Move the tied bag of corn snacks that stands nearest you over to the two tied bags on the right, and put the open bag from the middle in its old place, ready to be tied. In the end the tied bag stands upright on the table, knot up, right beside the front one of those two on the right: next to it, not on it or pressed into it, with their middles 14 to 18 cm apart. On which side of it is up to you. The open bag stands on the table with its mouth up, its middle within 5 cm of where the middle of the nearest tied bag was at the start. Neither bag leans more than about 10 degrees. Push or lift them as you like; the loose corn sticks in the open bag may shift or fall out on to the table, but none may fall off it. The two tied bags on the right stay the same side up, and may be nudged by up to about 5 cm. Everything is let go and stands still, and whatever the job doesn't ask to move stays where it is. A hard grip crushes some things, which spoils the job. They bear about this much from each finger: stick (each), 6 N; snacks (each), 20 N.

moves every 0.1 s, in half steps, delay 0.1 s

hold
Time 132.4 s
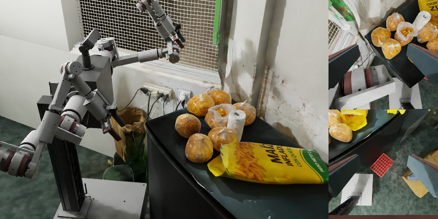C534 R465710516554584496492500400079e396693454 L534707716558581492487499401078e518720740

hold
L500504502
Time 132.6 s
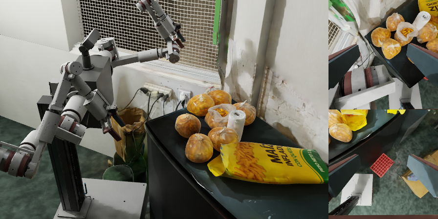C534 R465710516554584496492500400079e396693454 L534707715558581492487499401078e518720740

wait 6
R505504511500498500500 L504504498
R513508523500496502500 L508508495
R525518546498490504500 L517516490500498504500e496506537
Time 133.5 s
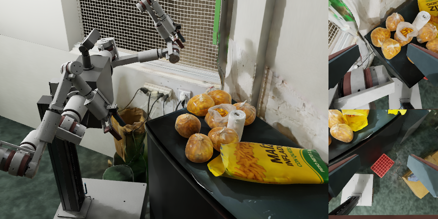C534 R466711517555584497493500400079e397692455 L534707715558581491486499401078e517721741

R538526568497486506500 L524524483501498506500e495510543
R548536587497482508500 L532536484503498508500
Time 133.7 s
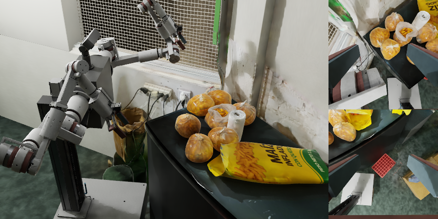C534 R469713524554584499498500400079e400688456 L536709713557582491487499401078e517722744

R557540600497478508500e564434537 L540544476501498508500
R558542604495478511500e574430546 L545550467501496510500
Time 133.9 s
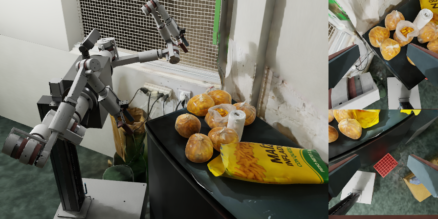C534 R475716534551586502505499400079e407682459 L540713711555583492487499401078e517725746

R558544604495478511500 L548556464503496512500
R558544604495478511495 L550558464501498512460e496530504
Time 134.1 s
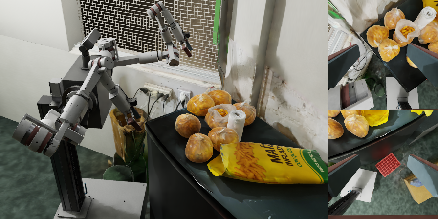C534 R481721545548588505513498401079e415675464 L546719707552585493489499401078e517728746

R558544606495478511495 L552558464501498512460e498528502
R558544606495478509492 L553558466503496512460
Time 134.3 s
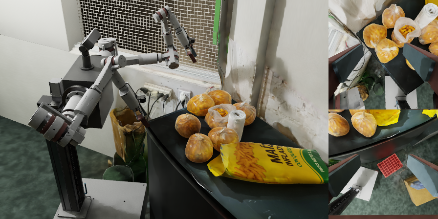C534 R488725557544589508522498402077e426670470 L551725702548587494489499401058e516731746

R556544607495478509492 L550558464501496512479
R556544607495476511492 L550558462501498512495
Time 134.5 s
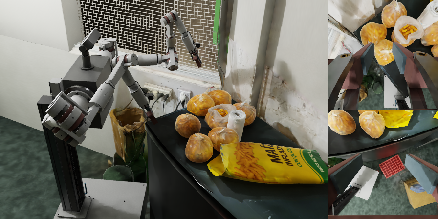C534 R495730569541591510530497405072e438667478 L557731699544589495491499400030e516734745

R556544607497478510492 L552558462501498512500
R556546608497478510492e593498592 L552558462501496510500
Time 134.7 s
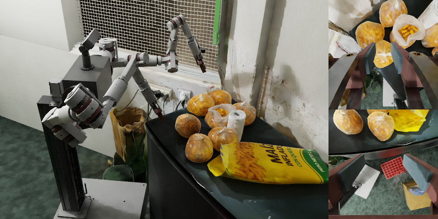C534 R501734580536592512538497408066e449666487 L563737695541591496492499400027e516736743

R558544608495478511492e591506597 L550558462503496510500
R558544606495478511492 L550558464503498512500
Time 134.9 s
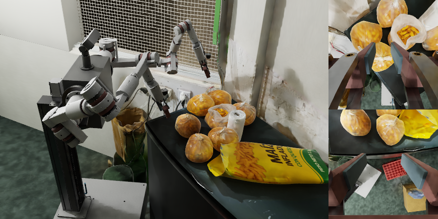C534 R507738592532594514546497411060e459666497 L569743690537593497493499400027e516737741

R556544608497478510492 L550558464501498512500
R556546608497478510492 L545562467501496510500
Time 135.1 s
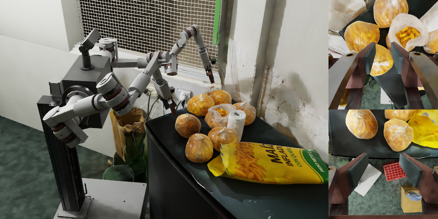C534 R514743603527595514553498415055e469668508 L575749686533594497494499400027e516738737

R556548608497478508495 L541564467501498506500
R554556605499484506500 L533562474
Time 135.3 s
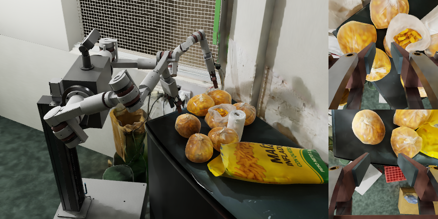C534 R521748614523596515560498420050e476672519 L580756683530595498495499400027e516739734

R549564601499488506500 L528560479
R544570588498494504500 L522554483
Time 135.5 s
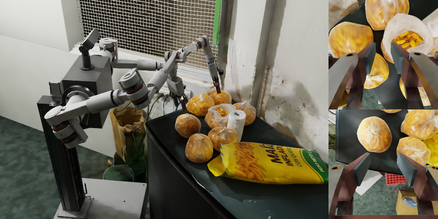C534 R527753625520597516565499424049e483677530 L584763680530595498495499400027e516741733

R539574576 L517546486
R526560557 L513534491
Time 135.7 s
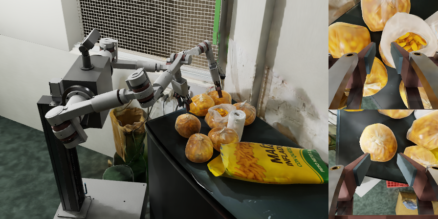C534 R532761634519597516566500425049e487682539 L586768678530595498495499400027e516743732

R519548544 L509528493
R513534531 L507518493
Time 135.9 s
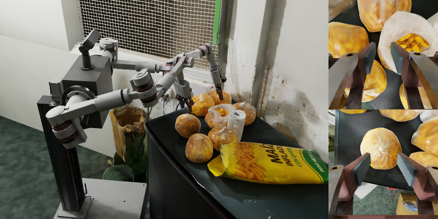C534 R535767640519597516566500425049e489686545 L587771677530595498495499400027e515745731

R506520519 L504512496
R505508508 L502504500
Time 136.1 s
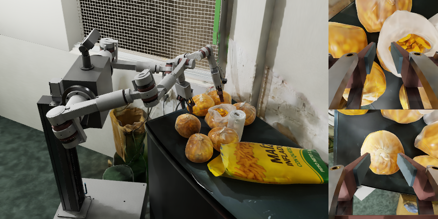C534 R536770643518597516566500425049e490688549 L588773677530596498495499400027e515745731

hold
hold
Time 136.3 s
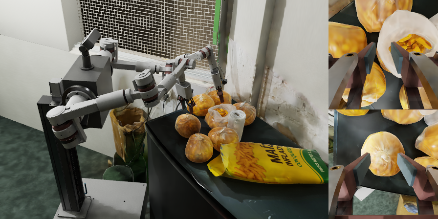C534 R536770643518597516566500425049e490689549 L588774677529596498495500400027e515746731

hold
R500510500 L500510500
R500518502 L500520500
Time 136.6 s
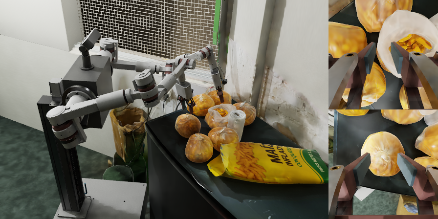C534 R537771643518597516566500425049e490689549 L588774676529596498495499400027e515746731

R500526502 L500526500
R500530502 L500530502500498500500
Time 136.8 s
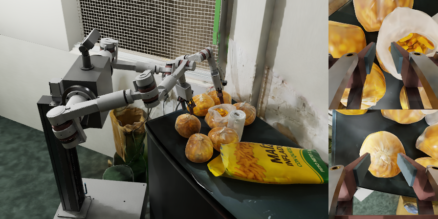C534 R537773644519597516567500425049e490690549 L588776676529596498495500400027e515747731

R500532502 L500532502
R500532502 L500534502
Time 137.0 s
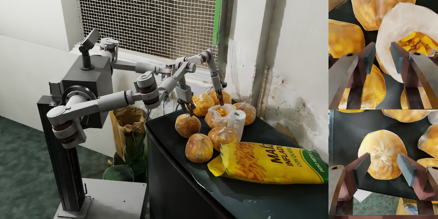C534 R537776644519597516567500425049e491692550 L588780676529596498496500400027e514750731

R498526502500498502500 L498526502500498502500
R498518500 L498520502
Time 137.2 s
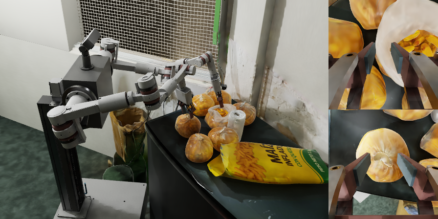C534 R537779644518597516567500426049e491693550 L588783676529596498496500400027e514752732

R500508500500500500495 L500510500500500500479
R500502500500500500495 L500502500500500500479
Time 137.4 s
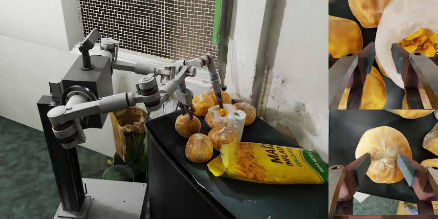C534 R537781644518597517567501426048e492694550 L588784676529596498496500400023e513752732

R500500500500500500492 L500500500500500500488
R500500500500500500492
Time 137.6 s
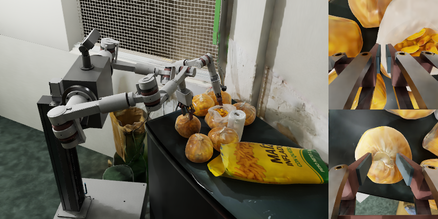C534 R537781644518597517567500426044e492694550 L588785676529596499496500400007e513753732

R500500500500500500492
R500500500500500500492
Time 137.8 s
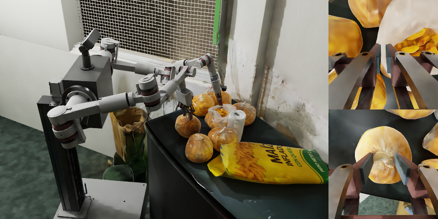C534 R537781644518597517567500426038e492694550 L588785676529596499496500400007e513753732

R500500500500500500492
R500500500500500500492
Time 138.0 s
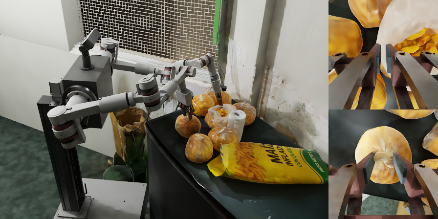C534 R537781644518597517567500426032e492694550 L588785676529596499496500400007e513753732

R500500500500500500492
R500500500500500500492
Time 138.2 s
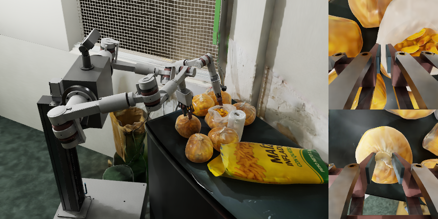C534 R537781644518597517567500426029e492694550 L588785676529596499496500400007e513753732

R500502500500500500492
R500500500500500500492
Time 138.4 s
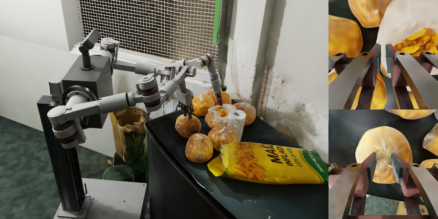C534 R537781644518597517567500426026e492694550 L588785676529596499496500400007e513753732

R500500500500500500492
R500500500500500500495
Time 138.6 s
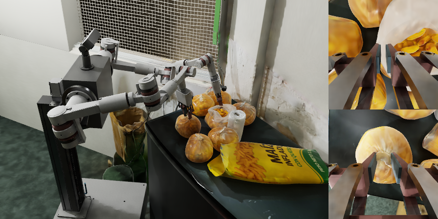C534 R537781644518597517567500426025e492694550 L588785676529596499496500400007e513753732

R500500500500500500506
R500494500 L500494500
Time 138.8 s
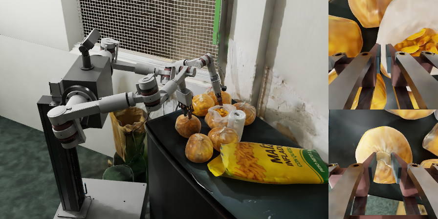C534 R537781644518597517567500426025e492694550 L588785676529596499496500400007e513753732

R500486500 L500486500
R500478500 L500478498
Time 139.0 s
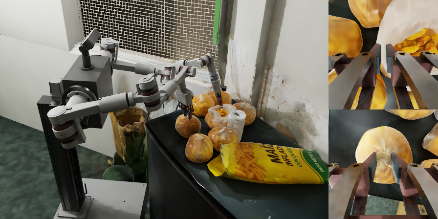C534 R537781644518597516567500426025e492694550 L588784676529596499496500400007e514752732

R502470500e500498498 L502470500
R502476500e500502498 L502476500
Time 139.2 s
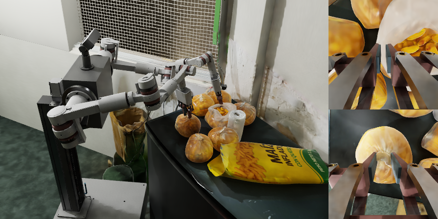C534 R536778644518597516567500426025e491693550 L588782677529596499497500400007e514751731

R500486502 L500484500
R500492500 L500492500
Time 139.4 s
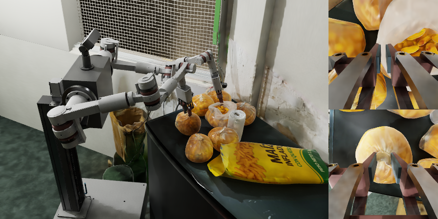C534 R537776644518597516567500426025e491693550 L588780677529596499497500400007e514749731

hold
hold
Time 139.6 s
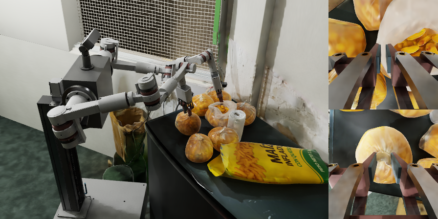C534 R537776644518597516567500426025e491693550 L588779677529596499497500400007e514749731

hold
R493500493 L489500493
R486500483 L481500488
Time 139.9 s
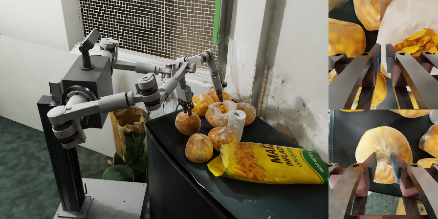C534 R536776644518597516567500426025e491693549 L588779677529596499497500400007e514749731

R472496465 L459496474500498500500
R458494450500498500500 L440498464
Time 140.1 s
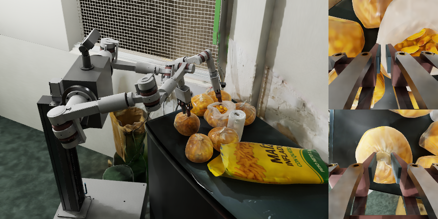C534 R534775642518597517568500426025e491692546 L585778675529596499497500400007e514750730

R451498441 L430500467500498500500
R451500437500498500500 L423500476
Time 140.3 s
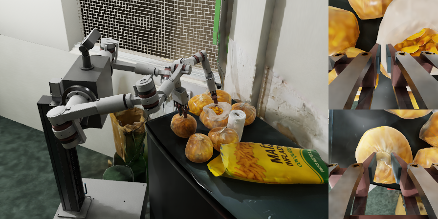C534 R529775636517597517568500427025e490691539 L578778671529596500498500400007e514752729

R451506437500496500500 L420504487
R451510437 L419506493500498498500
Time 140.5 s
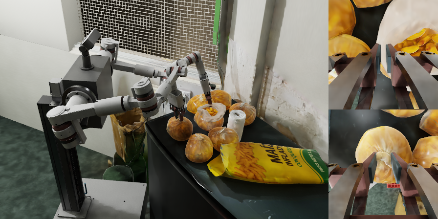C534 R523775630517597517569501428025e489689532 L569778669529596500499500400007e512755728

R460512446 L418510489
R467514457500498500500 L420514485
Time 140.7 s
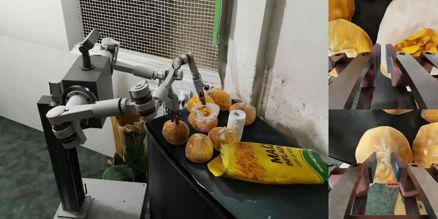C534 R518777623517597517570501428025e487688525 L560779669529596501500500400007e511760728

R477514472 L436514481500498502500
R488512483 L447514480
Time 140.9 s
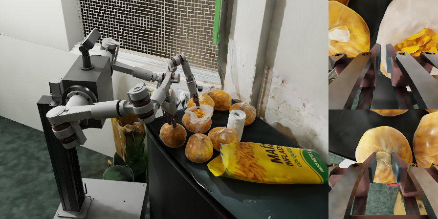C534 R515778619517597517570501429025e486688521 L552780667529596501501501400007e509763726

R493512489 L462512484
R493512491 L477514490
